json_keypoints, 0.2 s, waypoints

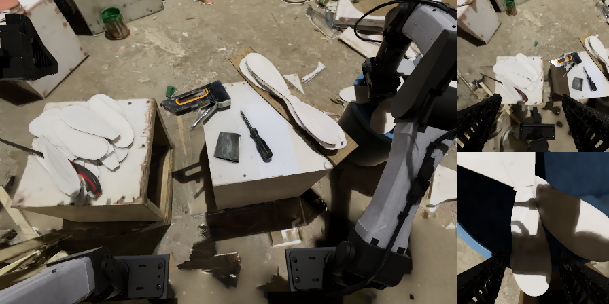R 460 -446 -14, -5 -24 -97, -100 10 3, 73. L 274 274 307, 47 -1 -88, 1 -100 1, 94. Camera 43 7 545, 39 -3 -92, -4 -100 2
{"right": {"points": [465.3, -417.6, 102.3, 505.8, -450.9, -15.2, 413.3, -442.0, -12.8]}, "left": {"points": [217.5, 274.8, 412.7, 275.0, 216.8, 307.9, 273.9, 330.8, 306.2]}}

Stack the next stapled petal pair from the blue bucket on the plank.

{"right": {"points": [466.6, -423.5, 94.6, 508.2, -456.4, -22.5, 416.5, -447.6, -21.3]}, "left": {"points": [217.4, 274.8, 412.8, 274.9, 216.7, 308.1, 273.9, 330.7, 306.4]}}
